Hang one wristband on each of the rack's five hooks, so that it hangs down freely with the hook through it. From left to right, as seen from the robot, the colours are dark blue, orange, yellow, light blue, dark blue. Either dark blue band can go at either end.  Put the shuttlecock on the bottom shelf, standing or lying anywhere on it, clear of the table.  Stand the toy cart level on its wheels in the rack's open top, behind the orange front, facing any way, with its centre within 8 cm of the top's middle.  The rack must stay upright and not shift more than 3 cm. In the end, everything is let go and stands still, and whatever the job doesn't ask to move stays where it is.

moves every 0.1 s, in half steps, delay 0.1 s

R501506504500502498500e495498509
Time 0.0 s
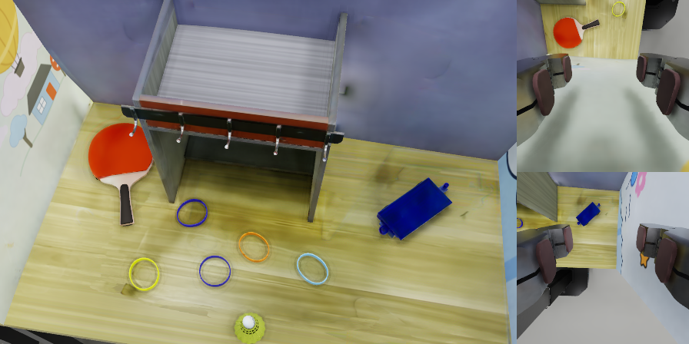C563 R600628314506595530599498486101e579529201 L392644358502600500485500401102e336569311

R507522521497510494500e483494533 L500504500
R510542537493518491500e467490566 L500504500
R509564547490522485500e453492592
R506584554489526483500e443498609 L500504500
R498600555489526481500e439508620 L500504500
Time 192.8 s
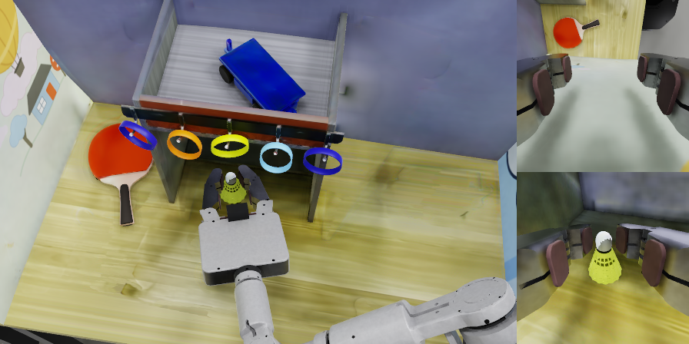C563 R484755380486541590599504513044e575680290 L393644358502600500484500401102e336569311

hold
hold
hold
hold
hold
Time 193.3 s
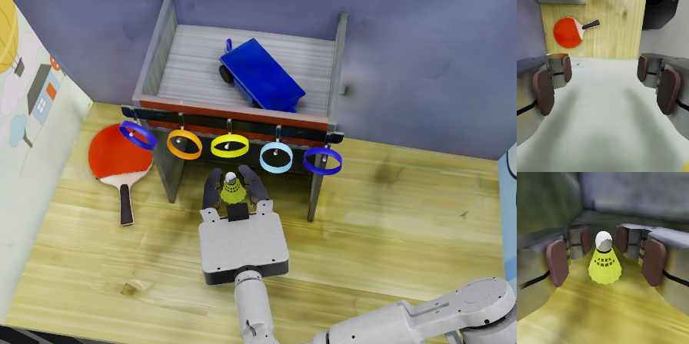C563 R484755380486541590599504513045e575680290 L393644358502600500484500401102e336569311

hold
hold
hold
hold
hold
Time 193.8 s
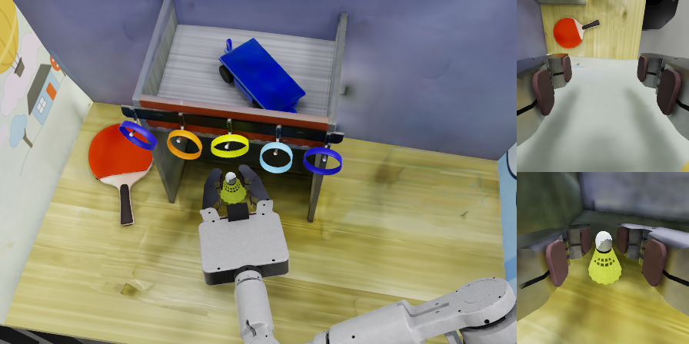C563 R484755380486541590599504513044e575680290 L393644358502600500484500401102e336569311

hold
hold
hold
hold
hold
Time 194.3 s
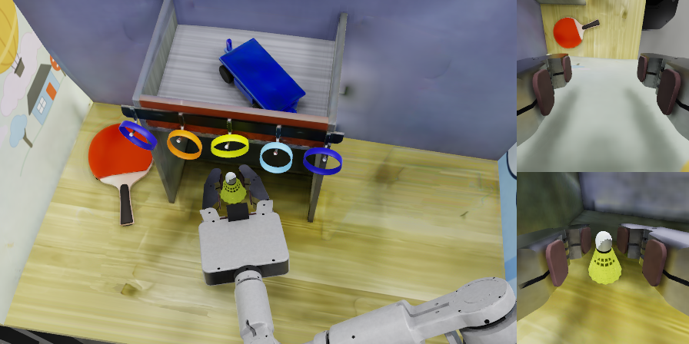C563 R484755380486541590599504513047e575680290 L393644358502600500484500401102e336569311

hold
hold
hold
hold
hold
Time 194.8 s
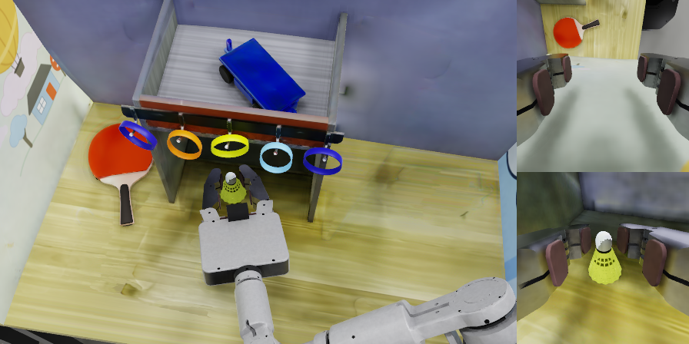C563 R484755380486541590599504513046e575680290 L393644358502600500484500401102e336569311

hold
hold
hold
hold
hold
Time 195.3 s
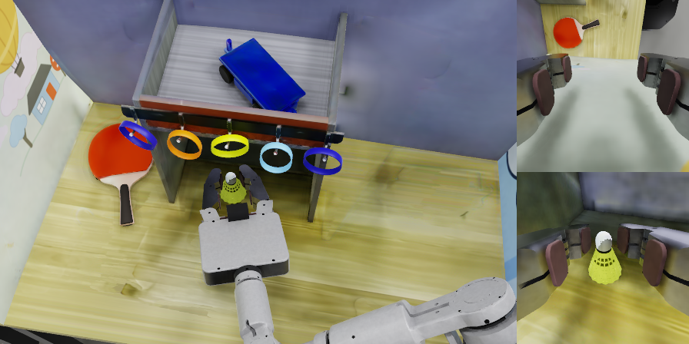C563 R484755380486541590599504513047e575680290 L393644358502600500484500401102e336569311

hold
hold
hold
hold
hold
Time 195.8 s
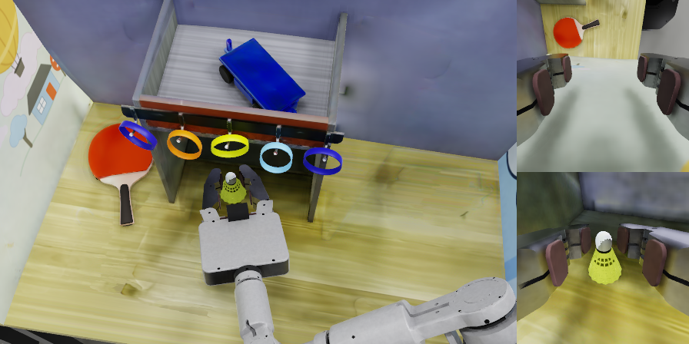C563 R484755380486541590599504513047e575680290 L393644358502600500484500401102e336569311

hold
hold
hold
hold
hold
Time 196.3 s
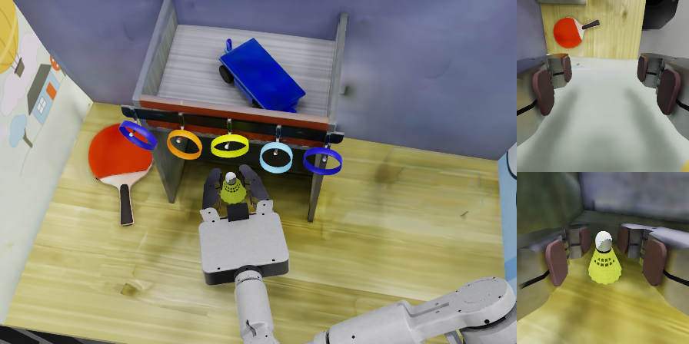C563 R484755380486541590599504513048e575680290 L393644358502600500484500401102e336569311

hold
hold
hold
hold
hold
